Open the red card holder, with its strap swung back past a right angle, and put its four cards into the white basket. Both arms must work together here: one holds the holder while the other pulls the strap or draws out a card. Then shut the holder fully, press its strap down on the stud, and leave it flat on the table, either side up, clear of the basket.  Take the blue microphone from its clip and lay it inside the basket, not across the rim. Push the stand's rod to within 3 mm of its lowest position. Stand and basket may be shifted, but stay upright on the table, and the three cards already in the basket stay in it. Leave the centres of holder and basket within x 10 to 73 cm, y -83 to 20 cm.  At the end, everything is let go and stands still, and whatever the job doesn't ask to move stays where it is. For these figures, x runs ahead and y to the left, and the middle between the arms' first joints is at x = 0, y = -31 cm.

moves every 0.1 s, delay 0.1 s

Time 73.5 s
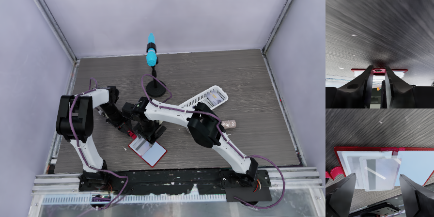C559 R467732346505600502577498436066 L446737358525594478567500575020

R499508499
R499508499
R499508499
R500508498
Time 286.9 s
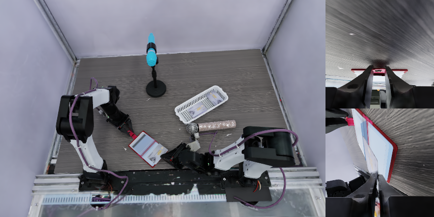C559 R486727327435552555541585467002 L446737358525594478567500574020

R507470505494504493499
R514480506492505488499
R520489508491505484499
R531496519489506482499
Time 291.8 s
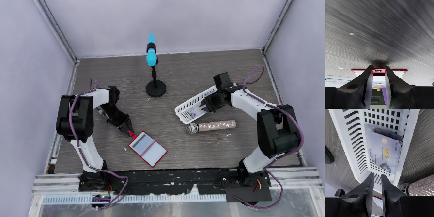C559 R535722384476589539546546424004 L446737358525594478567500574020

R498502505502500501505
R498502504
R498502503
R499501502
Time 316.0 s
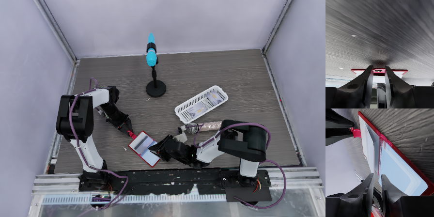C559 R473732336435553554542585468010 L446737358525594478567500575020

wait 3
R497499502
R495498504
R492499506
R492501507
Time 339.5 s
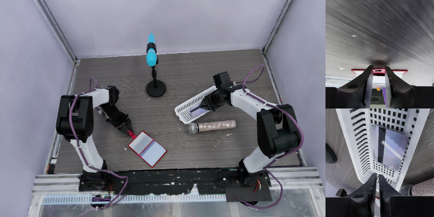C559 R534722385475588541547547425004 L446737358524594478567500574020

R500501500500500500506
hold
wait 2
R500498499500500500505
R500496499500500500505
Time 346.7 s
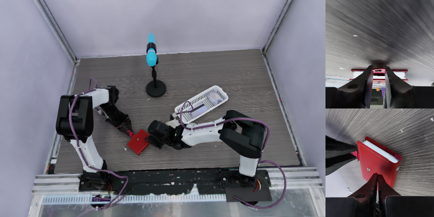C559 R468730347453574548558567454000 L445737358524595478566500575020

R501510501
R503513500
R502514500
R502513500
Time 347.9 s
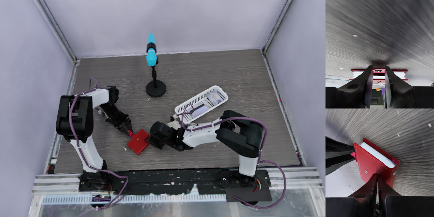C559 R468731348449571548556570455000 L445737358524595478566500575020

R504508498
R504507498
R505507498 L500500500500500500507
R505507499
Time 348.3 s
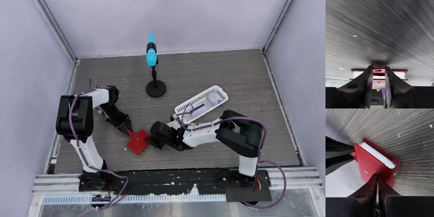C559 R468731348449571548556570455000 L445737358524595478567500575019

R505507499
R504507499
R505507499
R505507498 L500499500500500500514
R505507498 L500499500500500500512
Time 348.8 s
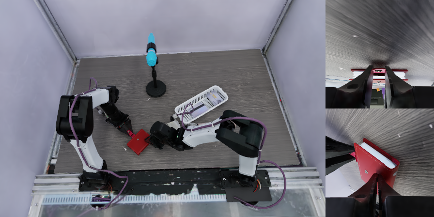C559 R468732348449571548556570455000 L445737358524595478567500575021

R505507498 L499492501501500501515
R505507498 L498485502502500502505
R505507498 L497479503504504502500
R505506499 L496474505507507501500
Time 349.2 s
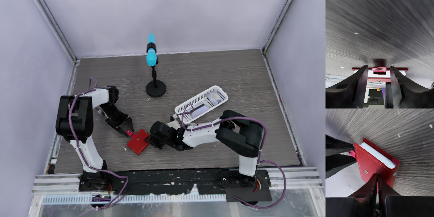C559 R468732348449571548556570455000 L445735358524595478567500575036

R505506499 L497477507511518497500
R505507499 L497483506514527494500
R505506498 L498488505516535490500
R505506499 L500490505517540488500
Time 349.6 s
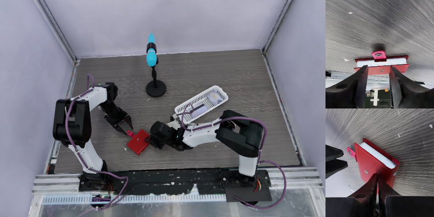C559 R468732348449571548556570455000 L445731358524595483578492562036

R505506499 L501489507518542486500
R505506499 L503489509520544484500
R505506498 L504488510521544483500
R505506498 L504488511522545482500
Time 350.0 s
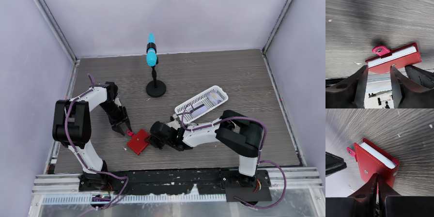C559 R468732348449571548556570455000 L444729357530594484593476529036

R505506499 L505488512523545482500
R505507499 L505488513523545481500
R505507498 L506487513523545481500
R505506498 L506487512522544481500
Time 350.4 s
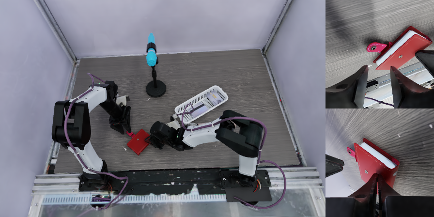C559 R468732348449571548556570455000 L445728358538591485591460488036

R505506499 L506487511521543482500
R505506499 L506487509520541483500
R505507499 L506489508515530486500
R505507498 L505491507511520490500
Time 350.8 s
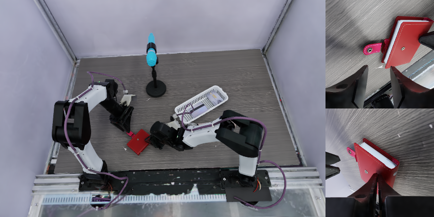C559 R468732348449571548556570455000 L445727359544588484574454452036

R505506498 L505492507508512493500
R505506499 L505492508506507494500
R505506499 L505492508505505495500
R505506499 L505492508504503495500
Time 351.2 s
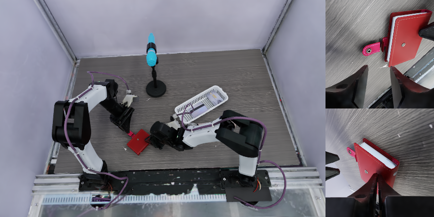C559 R468732348449571548556570455000 L445726359546587483569453445036

R504506498 L505493507504502496500
R505506499 L503495504502501498500
R505507499 L501498502
R505506499
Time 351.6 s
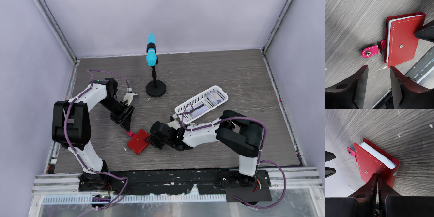C559 R468732348449571548556570455000 L446725360548586484566453442036

R505506498
R505507498
R505506499
R505506499 L498505501496500495500
R505506499 L496509503491500490500
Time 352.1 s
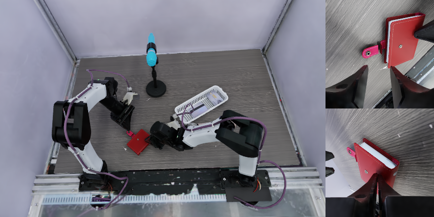C559 R468732348449571548556570455000 L446724361548586485566453441036

R505506498 L493515505486500485500
R505506499 L491521505482499482500
R505506498 L493522500484500484500
R505506499 L497518496487501486500
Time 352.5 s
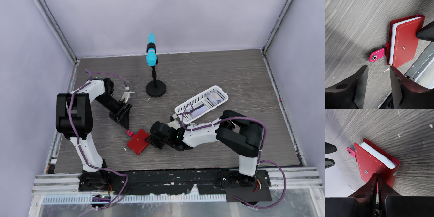C559 R468732348449571548556570455000 L444730364560576475559437449036

R505507499 L500512495492501490500
R505506498 L501510495494501492500
R505506499 L501508495495500495500
R505506499 L499506495495499497500
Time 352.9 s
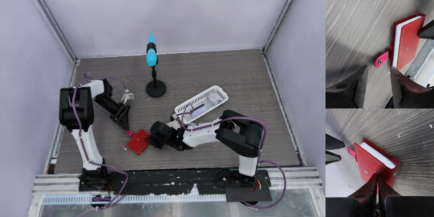C559 R468732348449571548556570455000 L445732363565570470552431450036

R505506499 L502505493495499498500
R505507498 L504505490495499499500
R505506498 L508505486496499499500
R505507499 L511506483495498499500
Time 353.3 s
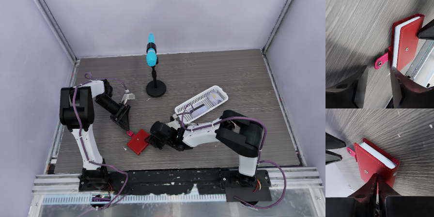C559 R468732348449571548556570455000 L445733363566569470552430451036

R505506499 L512505482496498500500
R505506498 L511501486498498501500
R505506498 L507496491502498504500
R505506498 L505491492504497507500
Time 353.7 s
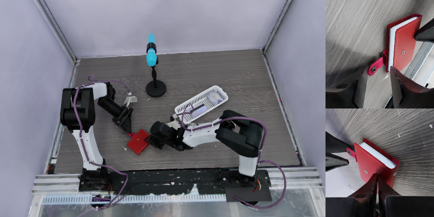C559 R468732348449571548556570455000 L448733360565569470551430450036

R505506499 L505489490506497511500
R505506498 L505489488508497515500
R505506498 L505493486510497518500
R505506499 L505497486510497520500
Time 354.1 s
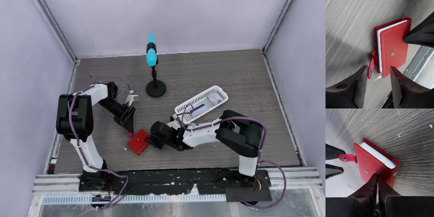C559 R468732348449571548556570455000 L452727358560577478556440442036

R505507498 L505501486510496521500
R505506499 L504504488510494521500
R505506498 L504507488509493520500
R505507499 L504509489509493519500
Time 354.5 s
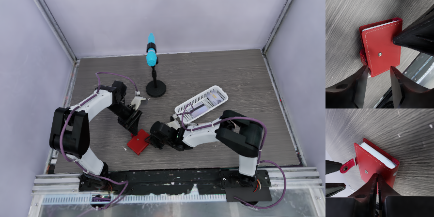C559 R468732348449571548556570455000 L457723353547587487562456435036

R505506498 L504511491508493516500
R505506499 L504513492507492514500
R505506499 L499513496504492511500
R505506498 L500512495502492508500
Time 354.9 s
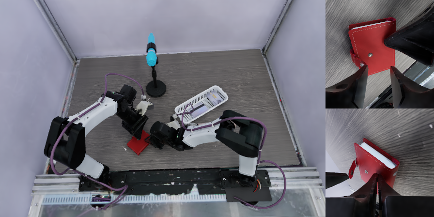C559 R468732348449571548556570455000 L460723349538593495567469432036

R505507498 L501512494500493505500
R505506499 L502512493499494504500
R505506499 L503513492499495503500
R504506499 L503513492498496503500
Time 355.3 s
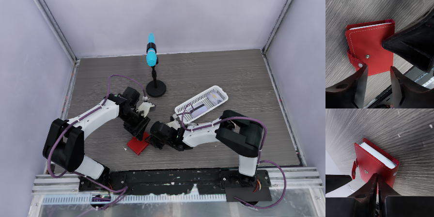C559 R468732348449571548556570455000 L461724348536593496569471434036

R504506499 L503514492498496502500
R505506499 L501512494498496502500
R505506499 L501512497499496502500
R504506498 L501511498500496501500
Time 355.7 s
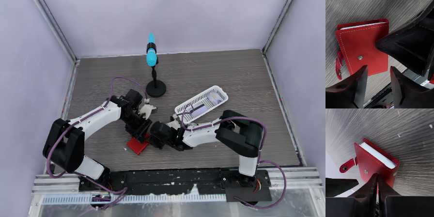C559 R468732348449571548556570455000 L463725346535593495569470434036

R504506498 L501511499500497501500
R505506499 L499510499500497502500
R505506499 L499509501500497502500
R504506498 L499508501500497502500
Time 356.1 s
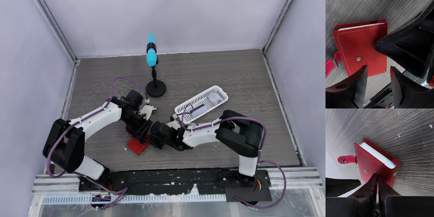C559 R468732348449571548556570455000 L463725345536593495569470435036

R504506498 L498508501500497502500
R505506499 L498508501500497502500
R505506499 L497507500
R505506498 L497505501
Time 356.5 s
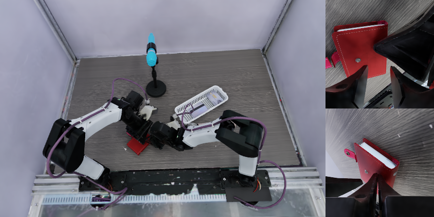C559 R468732348449571548556570455000 L463727345536593495571470436036

R504506498 L498503501
R504506499 L498503501
R505506499 L498502500
R504506499 L499502499
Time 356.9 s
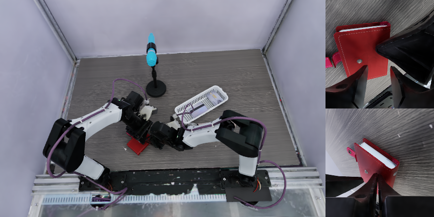C559 R468732348449571548556570455000 L463727346535594496572471437036

R505506499 L499501499
R505506499
R504506499
R504506498
R505506499 L492495507498500498500
R505506499 L485490514497500496500
R504506499 L476487522493500492500
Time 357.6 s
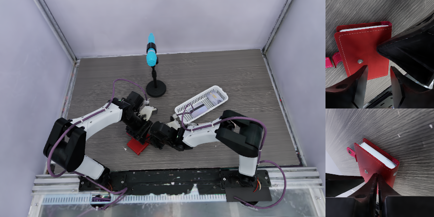C559 R468732348449571548556570455000 L461728346534594495573471438036

R504506498 L472484529490500486500
R505506498 L472486531488503481500
R505506499 L472490527485505477500
R505506499 L484490515489507480500
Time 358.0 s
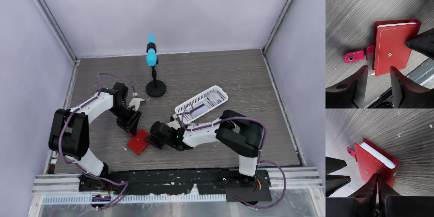C559 R468732348449571548556570455000 L450727358543589488573457447036

R504506499 L488494511490507479500
R504506499 L489497510490506478500
R505506498 L493502510489505478500
R505506498 L494507509490502480500
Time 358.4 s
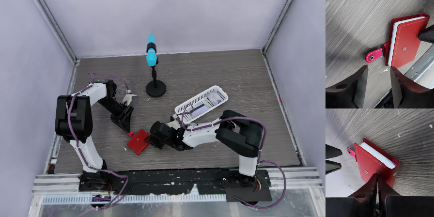C559 R468732348449571548556570455000 L444731363555580476564441451036

R505506499 L501504501493502483500
R505506499 L506499499496502485500
R504506498 L507497501499502488500
R505506499 L505498503500501491500
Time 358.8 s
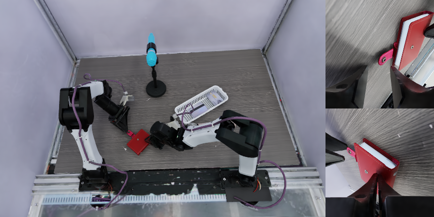C559 R468732348449571548556570455000 L443734362563571469557431455036

R505506499 L505499502501501493500
R504506499 L505499502502501495500
R505506499 L509499499502500495500
R505506499 L512499495502500495500
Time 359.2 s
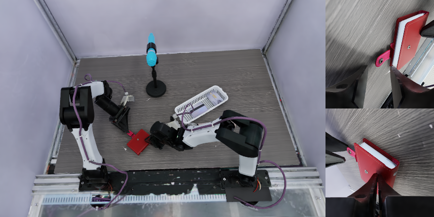C559 R468732348449571548556570455000 L444734361564570468555429456036

R505506498 L515500493502500495500
R505506499 L516500492503501496500
R504506498 L513497496506501500500
R505506499 L510493499508500502500
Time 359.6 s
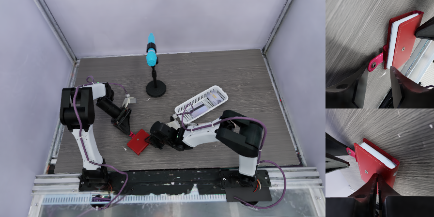C559 R468732348449571548556570455000 L447734358565568467554427457036

R505506499 L508489501511500506500
R505506498 L507485501514500510500
R505506498 L508481499515500513500
R505506498 L509479496516499516500
